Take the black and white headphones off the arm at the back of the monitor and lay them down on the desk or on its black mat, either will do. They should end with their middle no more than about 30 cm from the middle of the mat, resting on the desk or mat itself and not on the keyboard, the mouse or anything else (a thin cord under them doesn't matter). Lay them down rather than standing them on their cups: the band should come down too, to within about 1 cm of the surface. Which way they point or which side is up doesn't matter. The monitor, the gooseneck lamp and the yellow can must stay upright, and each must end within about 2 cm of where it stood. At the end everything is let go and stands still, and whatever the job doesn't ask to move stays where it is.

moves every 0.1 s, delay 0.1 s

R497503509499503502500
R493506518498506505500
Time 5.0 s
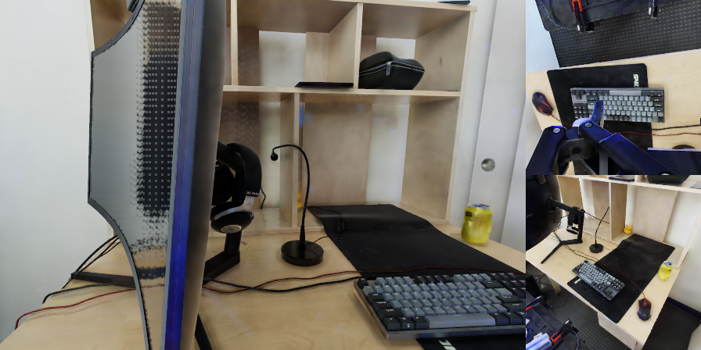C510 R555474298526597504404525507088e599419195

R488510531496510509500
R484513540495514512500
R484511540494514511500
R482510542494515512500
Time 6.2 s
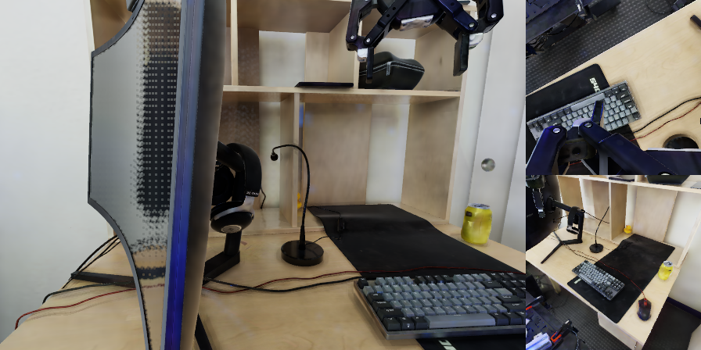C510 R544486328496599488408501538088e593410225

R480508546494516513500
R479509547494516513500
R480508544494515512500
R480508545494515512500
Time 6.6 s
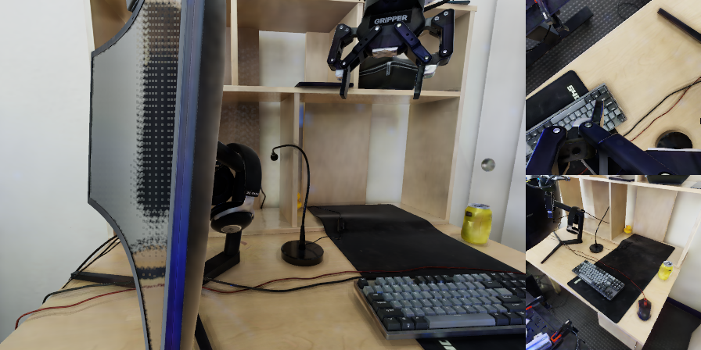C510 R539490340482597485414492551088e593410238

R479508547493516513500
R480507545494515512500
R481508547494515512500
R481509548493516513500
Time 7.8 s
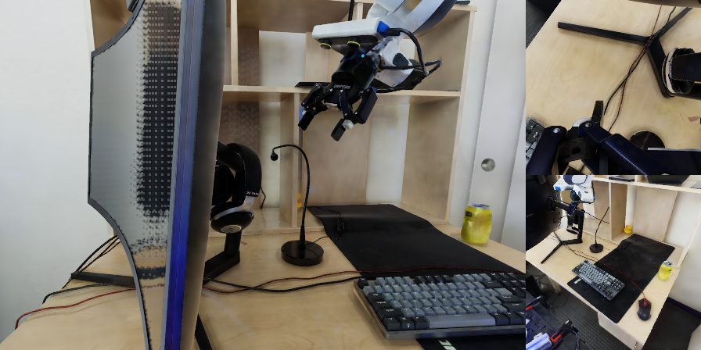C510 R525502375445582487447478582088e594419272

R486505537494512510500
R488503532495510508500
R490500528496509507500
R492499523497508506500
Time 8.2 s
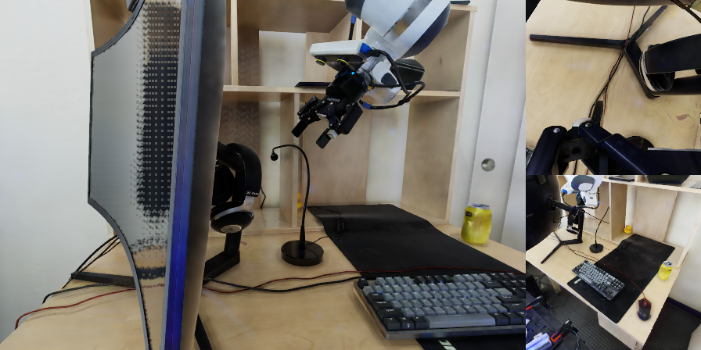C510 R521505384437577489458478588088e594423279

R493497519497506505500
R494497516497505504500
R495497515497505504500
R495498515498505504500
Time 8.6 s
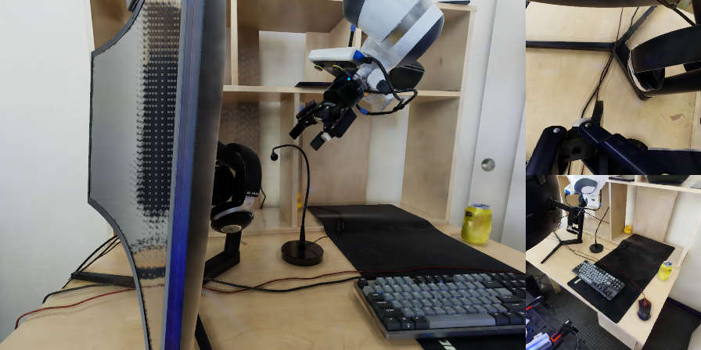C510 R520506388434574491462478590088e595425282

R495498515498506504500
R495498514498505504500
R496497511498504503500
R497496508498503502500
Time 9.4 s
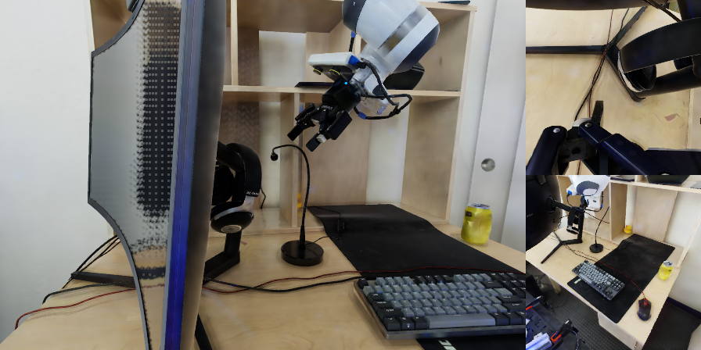C510 R518507392431572492467478592088e595427285

R499498503
hold
hold
hold
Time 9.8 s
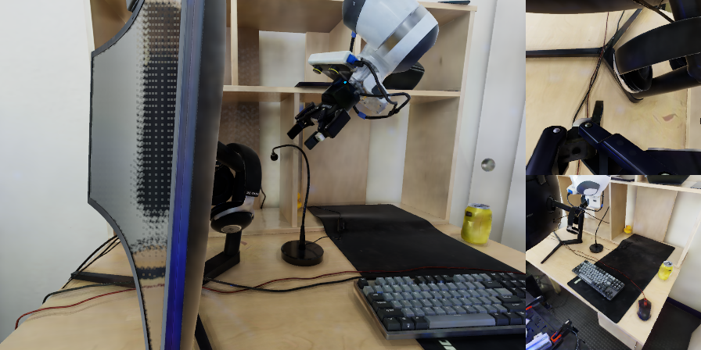C510 R518506393430571493469479593088e595428285

hold
hold
R500499498
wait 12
R496505498499497501500
R491511498497495503500
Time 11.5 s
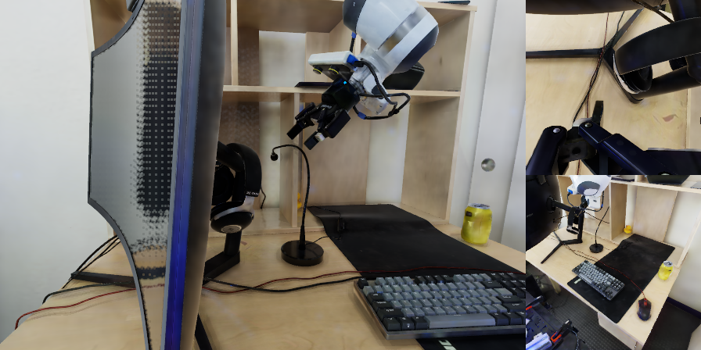C510 R518506393430571492469479593088e595428286

R483521500494491507494
R476531504491488510494
R471539508490486513491
R468543511489484515495
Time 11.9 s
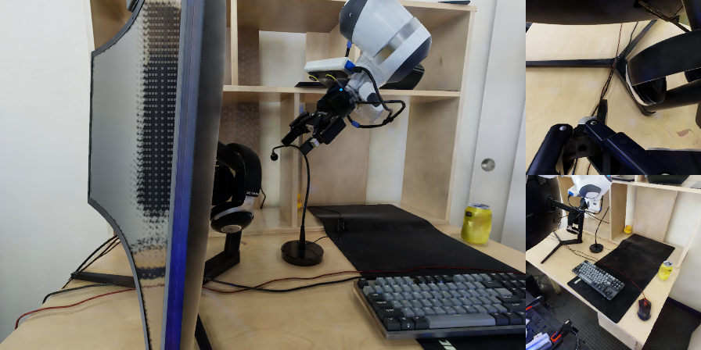C510 R514510389428567482462485591081e595433291

R466541510489484516492
R465538508489484516500
R464534503489484515492
R465530499491486513495
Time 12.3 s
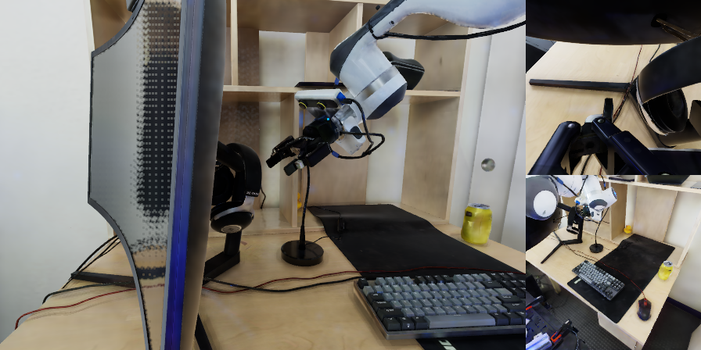C510 R506520387424552462450491586072e594450304

R471525500494489510500
R475521499497492506492
R479517498499494503492
R481515497500496502494
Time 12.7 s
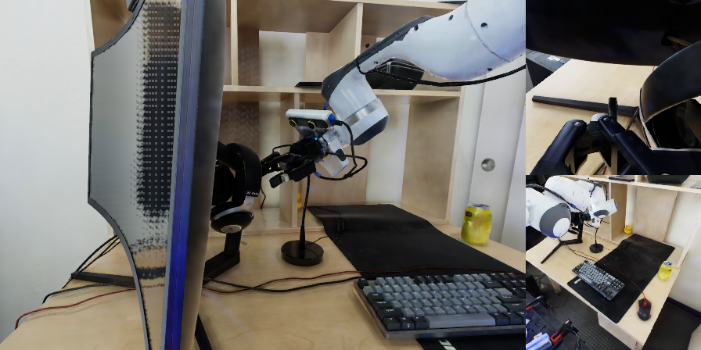C510 R498526385423539450443492582063e591466311

R483514496500496500500
R487513497
R489513497500498499493
R490514496501499498493
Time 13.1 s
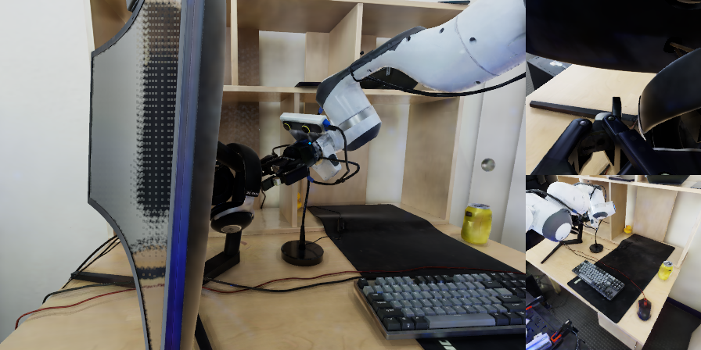C510 R495527384423536447441491580059e589470312

R490514495501499498495
R489514494
R488515494
R489515495501499498460
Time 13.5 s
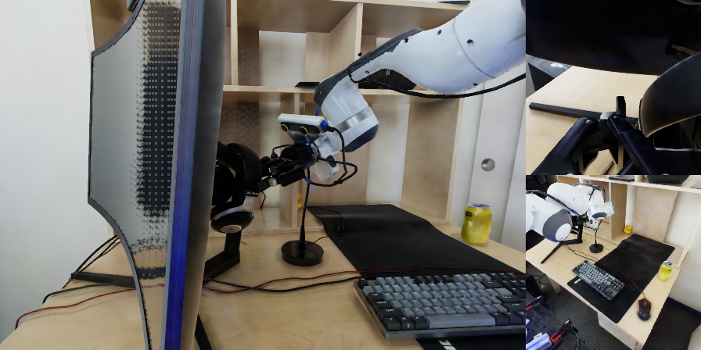C510 R493527383424536446440491580053e588471312

R491514497501500498460
R493514499501500498460
R494513499502500498460
R495513498501500498469
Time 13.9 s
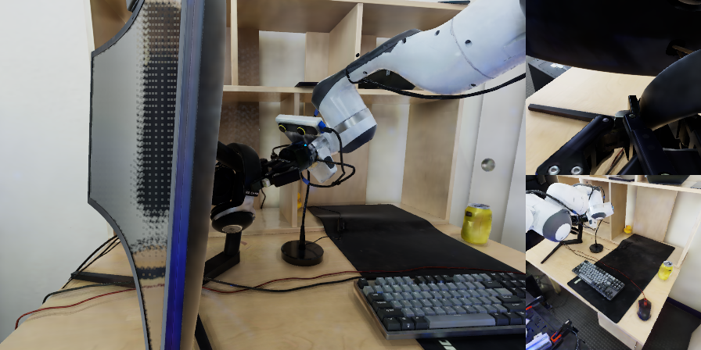C510 R492528382424536446440491579027e588471312

R495511498501499498476
R496508500502500498479
R498506502502500498481
R499506503502500498481
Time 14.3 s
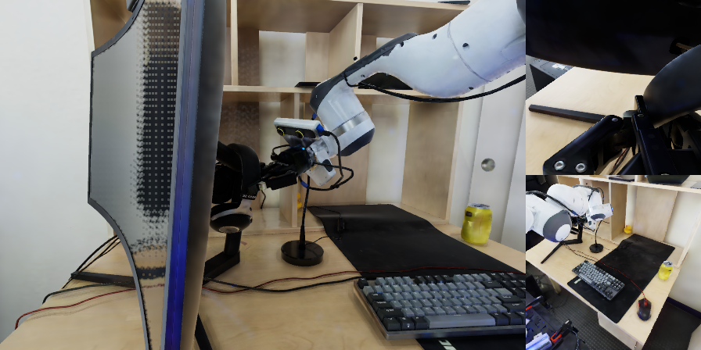C510 R491529381424535445439492579018e587471312

R499505503502500498482
R499505503
R499504502
R499504502
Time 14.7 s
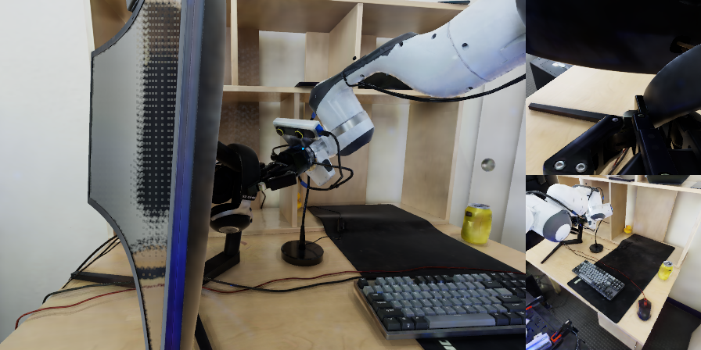C510 R491530381424536445439492579018e587471312

R499504502
R500504503
R500504503
R500504503
R500504503
R500504503
R500504503
R500504503
R500504503
R493497502503500499490
R486489500505500499490
R480479499508499499490
R476469498510499499490
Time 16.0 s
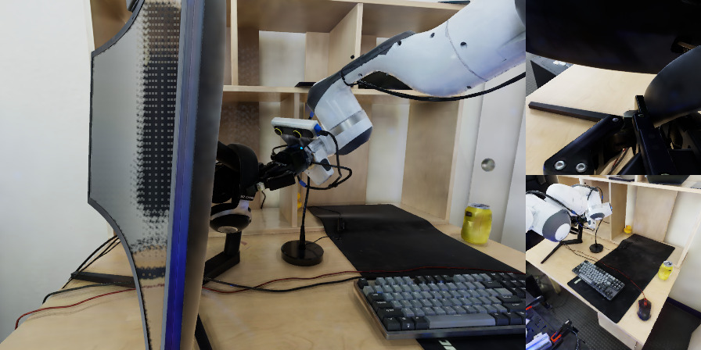C510 R490530380425538445438492578018e586471312

R478458498512498499490
R484449498513497499490
R498446495511496500490
R509447492508496500490
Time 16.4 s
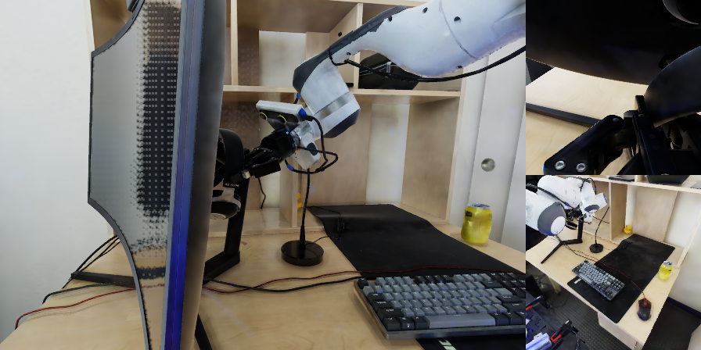C510 R482521380427546449437484576017e582466310

R520455489504497501490
R528463483501497501490
R533469479499497501490
R536470477497497501490
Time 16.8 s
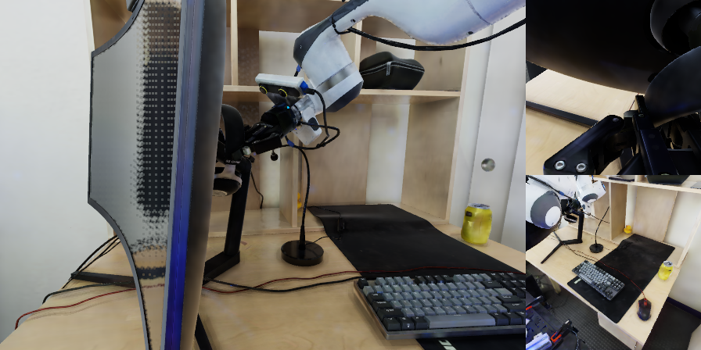C510 R484510381428550451436480574017e583458307

R536469475497498502490
R534467474497498502490
R533464473497498504490
R533461472497497504490
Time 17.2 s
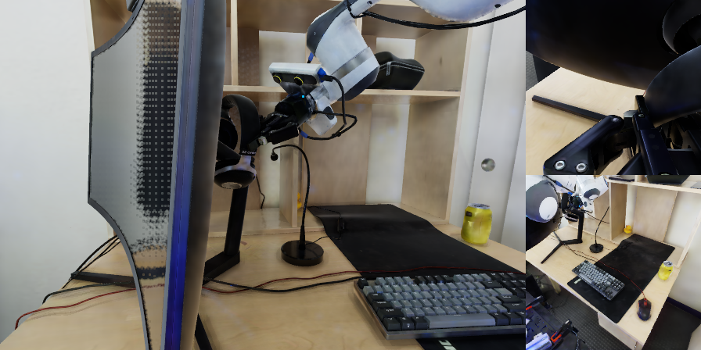C510 R493505379430552451435480573017e588450304

R538461473497499502490
R543461474497500500490
R548463480499504494490
R553467484501508489490
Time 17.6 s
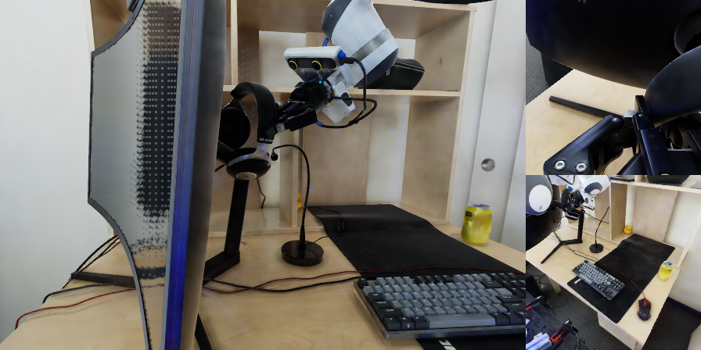C510 R502498376431553452435482573017e593443299

R552477486501510483490
R549485487501512479490
R543493489502513477490
R539497492502514477490
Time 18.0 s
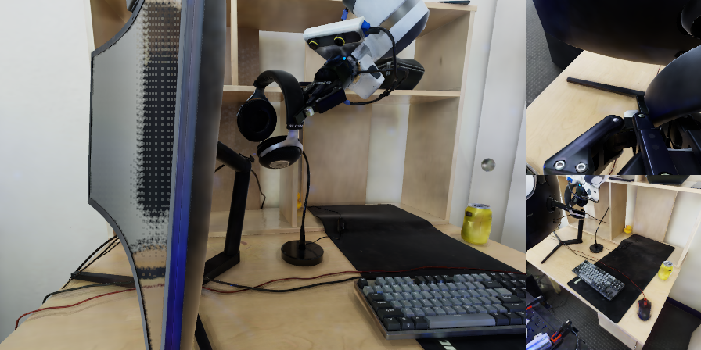C510 R517492377436566460439488578017e596433291

R537500493502514477490
R536502494502514477490
R536504494502514476490
R536505494503514476490
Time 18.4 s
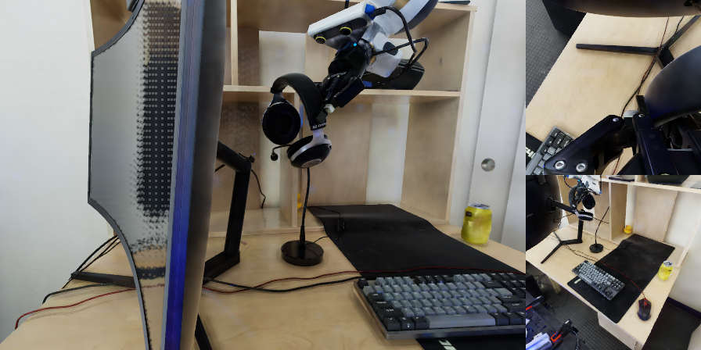C510 R528493379450581471448498585017e595427284

R537507495503514477490
R539510496503514477490
R542514498503515478490
R543518499503515478490
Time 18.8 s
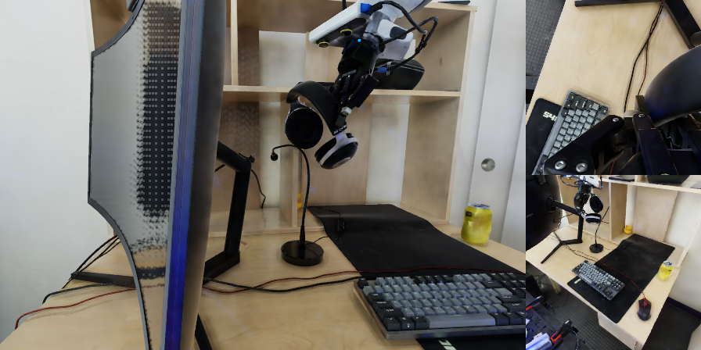C510 R539496382468593481459505591017e594423280

R532514496502511484490
R531517496501510485490
R533519498501510485490
R531518498501510486490
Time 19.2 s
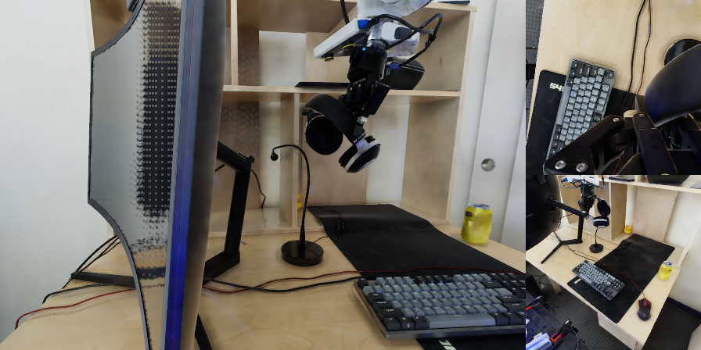C510 R550501385484598487470508595017e593422278

R533522499502510486490
R534525500502510486490
R535527501502510486490
R536529501502510485490
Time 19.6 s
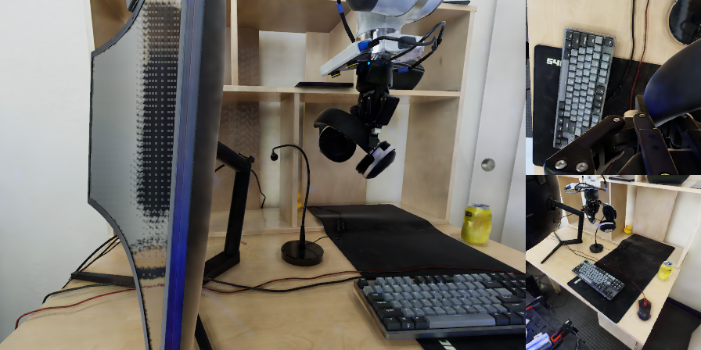C510 R562508388500600492480508598016e593423278

R536531503502511485490
R535533504502511485490
R535535504502511485490
R535535505502511485490
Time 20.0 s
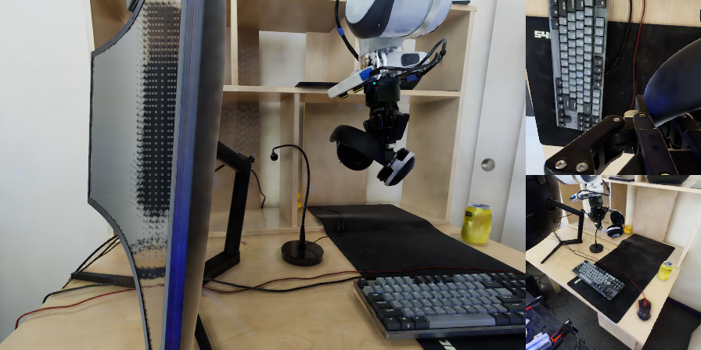C510 R572515390514599495489507599016e592424280

R534533504502510485490
R534533505502510485490
R535533505502510485490
R534532505502511485490
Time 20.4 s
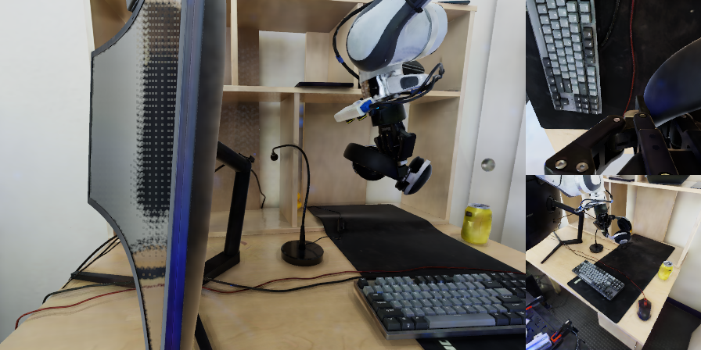C510 R583524394529596496498504600016e591427284

R534533505502511485490
R534533506502511485490
R533533508503510485490
R533535509503510485490
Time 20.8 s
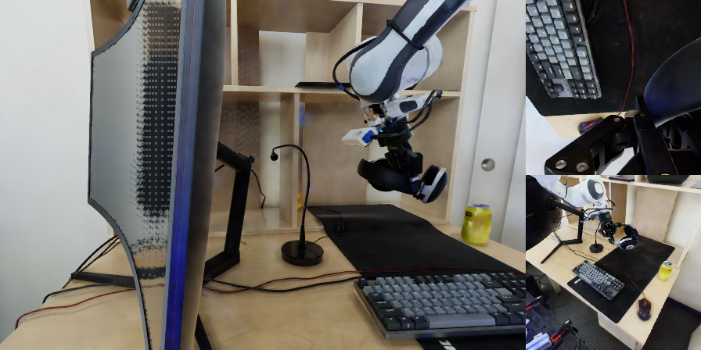C510 R593534396543590496507501600016e589431288

R532537509503510485490
R532539509503511484490
R522529507502509489490
R519531506502508489490
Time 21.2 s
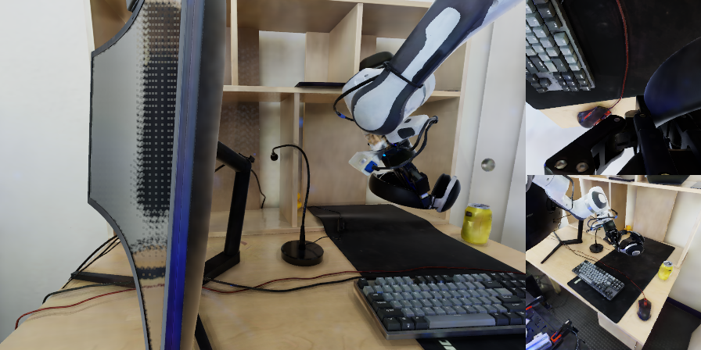C510 R603544399555583495515496599015e587437294

R518534505502508489490
R520536504502509487490
R519543502501509487490
R518548501501509488490
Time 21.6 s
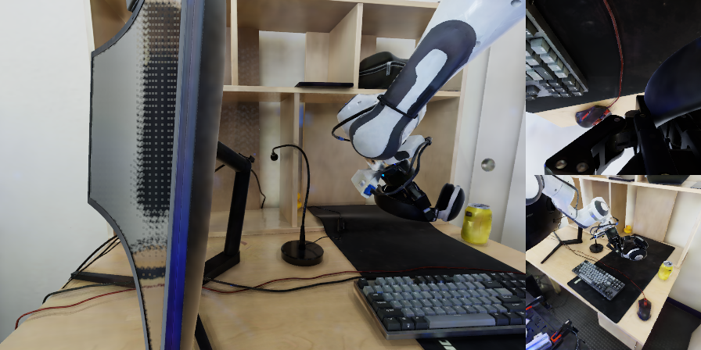C510 R608553401563577495519491598015e584445300

R514538499500508490490
R511535498500507492490
R509530498500506494490
R508524497500505495490
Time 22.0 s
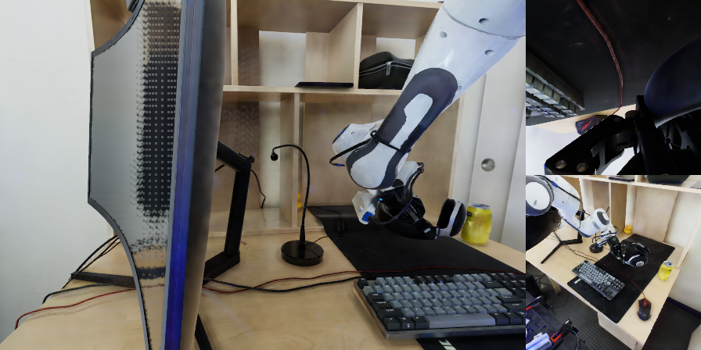C510 R611565402569572493523488597015e582454305

R508522496499505496490
R507520495499504497490
R506519495499504497490
R506515494499504498490
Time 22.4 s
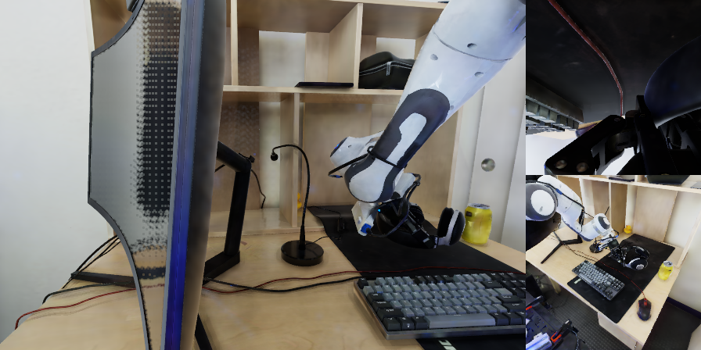C510 R611572403570571492524487596015e581460307

R505514494499503498490
R505512494499503498490
R505513494499503498490
R505513494499503499490
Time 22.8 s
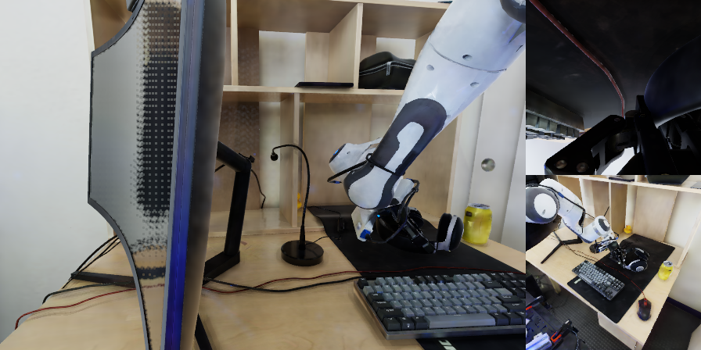C510 R611575403571570492524487596015e580462308

R505513494500503499490
R506511494500503499490
R506508494499503499490
R506507494499503499490
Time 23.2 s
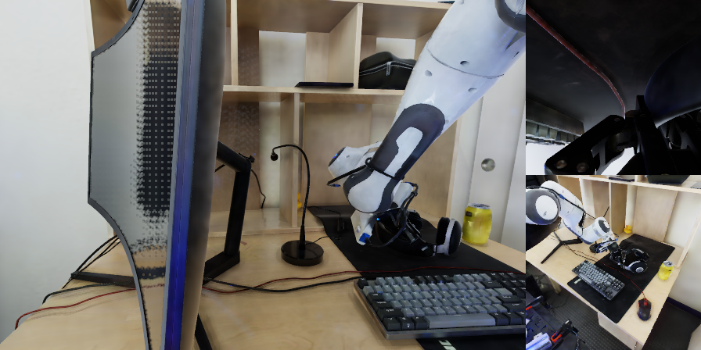C510 R611577403571570492524487596015e580464309

R506507494499503499490
R505507493499503499490
R505507493499503499490
R505506493499503499490
R505505493
R505504494
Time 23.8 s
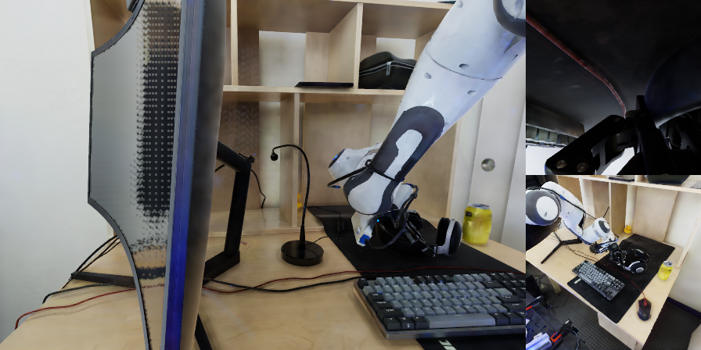C510 R612578402571570492525486596015e580464309

R504502495
R503502496
R503502496
R502502496
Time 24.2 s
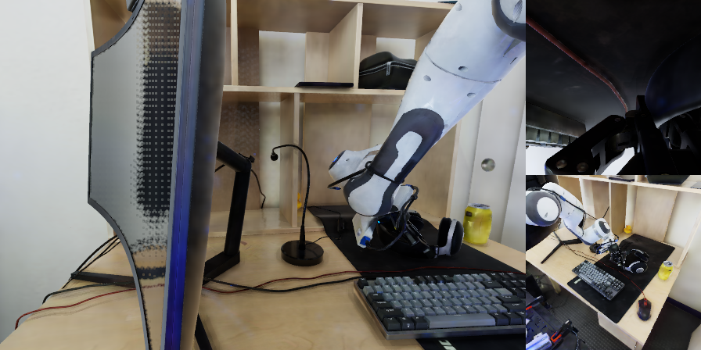C510 R612578402572569491526486596015e580465309

R500502497
R499501498
R498501498
R497501499
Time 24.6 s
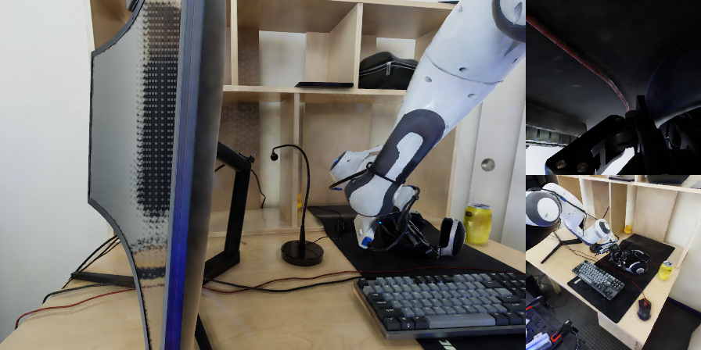C510 R613578401572569490526486595015e580465309

R497500499
R497500499
R497500499
R497500499
R497500499
R497500499
R497500499
R498500499
R498500500499499501529
R498500500500499501529
R498500500500499501529
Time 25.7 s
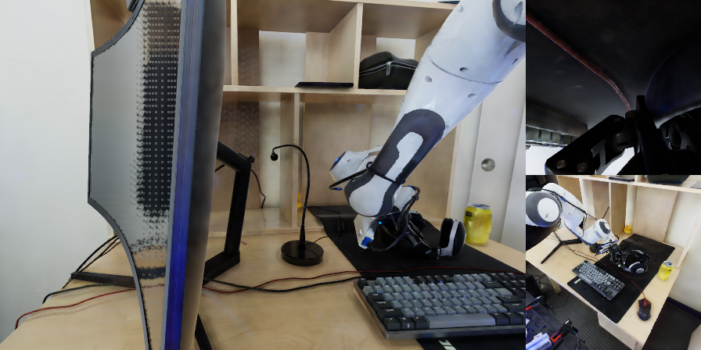C510 R613579401572569490527487595019e581465309

R500499501500499500520
R502498501500499500511
R502498501
R502498501
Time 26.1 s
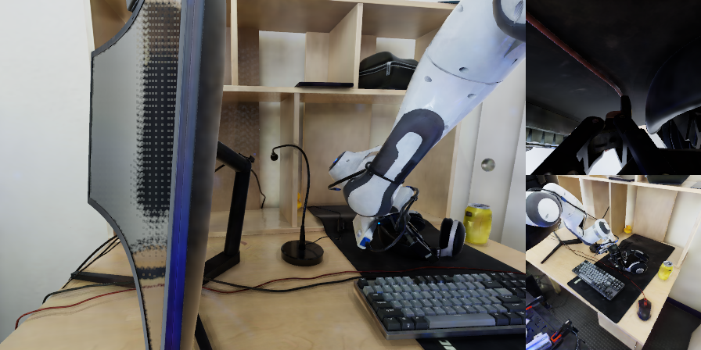C510 R612579401571569490527487596044e581465309

R502498501
R502498501
R502498501
R502498501
hold
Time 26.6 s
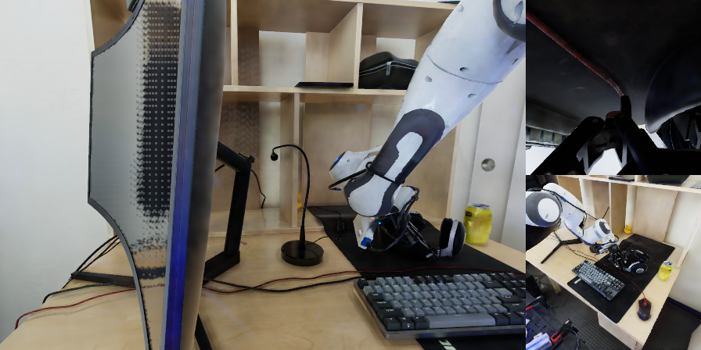C510 R612579401571569489526488596044e581465309

hold
R494491501
R489483501
R483470502
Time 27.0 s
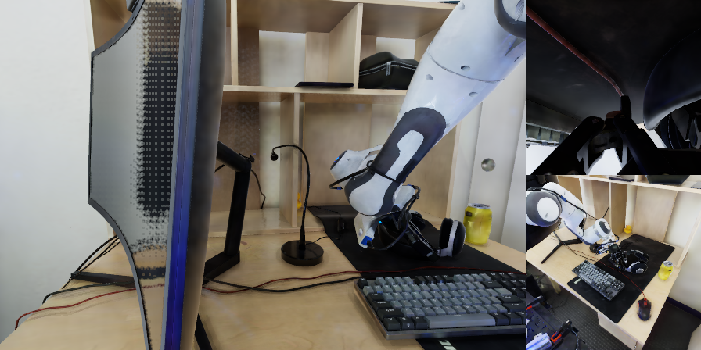C510 R613578401571569490526487596044e581464309

R480460501
R483451498
R487447496
R493455494
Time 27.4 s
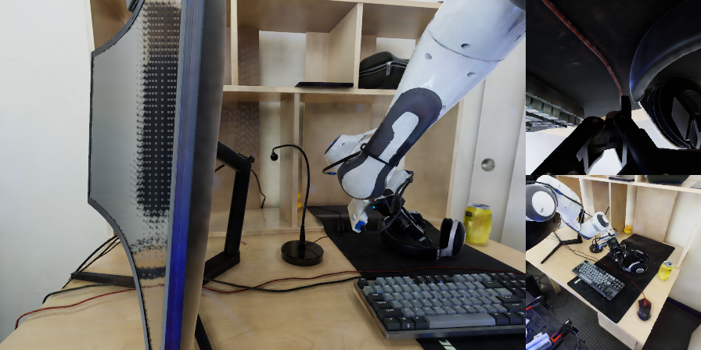C510 R608567404571570492525486596044e580459307

R496465493
R498480492
R498492492
R498498493498502499500
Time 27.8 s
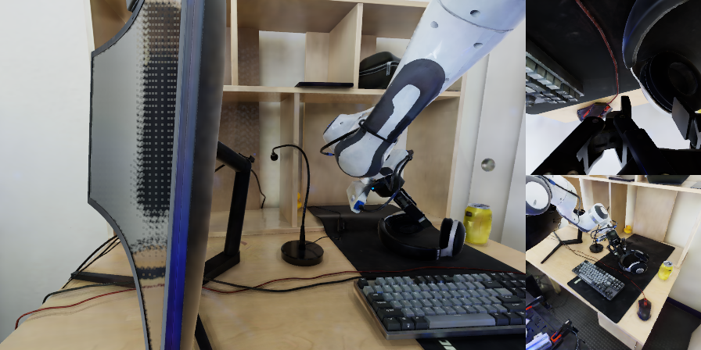C510 R607556404571570492525486596044e580454304

R498500494
R498500495
R497500497
R497500499
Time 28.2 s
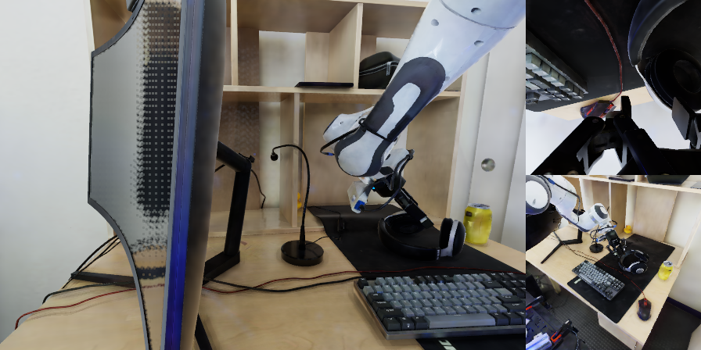C510 R607556402571570490526487596044e579453304

R498500500
hold
R500500502
R500500503
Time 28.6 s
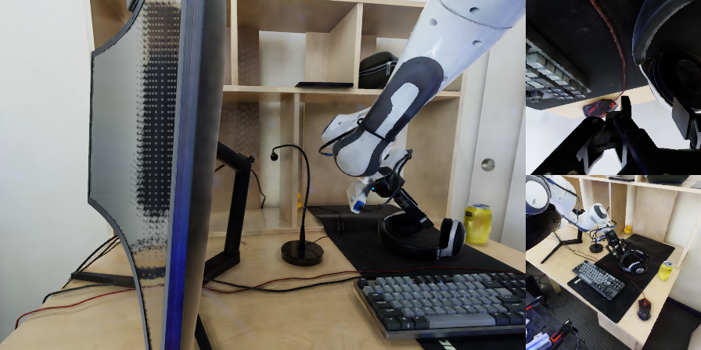C510 R606556401571569490526488596044e579453304

R500500503
R500501503
R500502502
R500502501
R501503501
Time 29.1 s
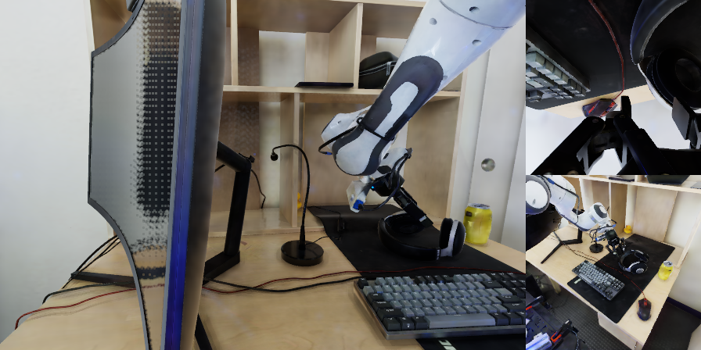C510 R606555402571569490526487596044e579453304

R501503501
R501502501
hold
hold
hold
